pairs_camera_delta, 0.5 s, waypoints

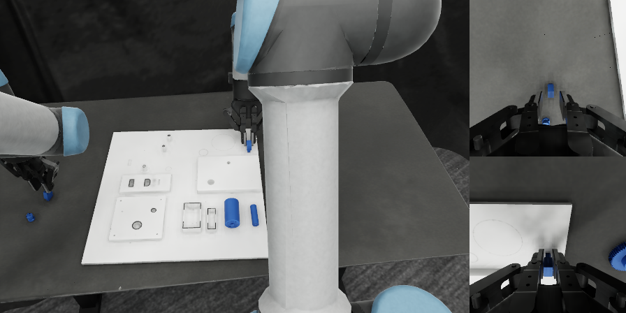R 35 -47 988, 2 92 38, 100 -4 4, 11. L -430 60 855, 0 67 74, 98 16 -15, 23. Camera 726, 0 -68 -74

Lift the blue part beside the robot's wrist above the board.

R: position x=+0 y=-11 z=-12 rotation rx=-0.3 ry=-0.1 rz=+0.0 grip=-11 | L: position x=+0 y=+0 z=+0 rotation rx=-0.1 ry=+0.2 rz=+0.2 grip=+1
